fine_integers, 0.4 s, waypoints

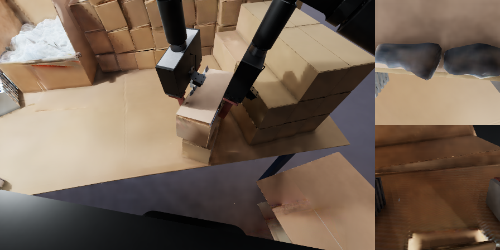R 471 -46 174, -12 23 -97, -95 25 17, 70. L 493 67 181, 15 -12 -98, -95 25 -18, 69. Base. Head 10 52. Camera 105 9 539, 61 9 -79, 16 -99 1
47056,-4642,17408,-18540,24472,3953,7000,49321,6737,18117,-18730,24488,-2905,6941,0,0,0,1733,9080

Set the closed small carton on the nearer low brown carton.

47561,-4773,17624,-19083,23987,4167,6959,49087,5909,18149,-19424,24046,-3109,7000,25,116,-7,1732,9061
